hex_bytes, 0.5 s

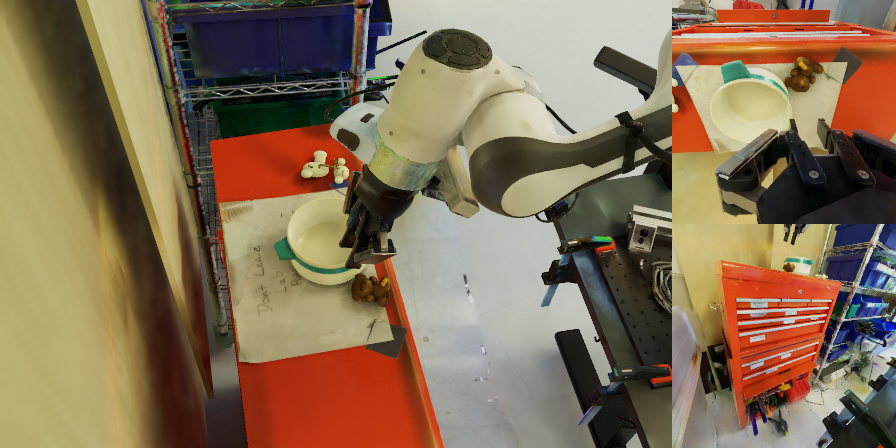R 23 859 573, -31 95 -9, 17 -4 -98, 31. Camera 1296, 0 81 58, 100 0 0

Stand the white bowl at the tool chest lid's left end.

8067F47F980A80C7FBA62
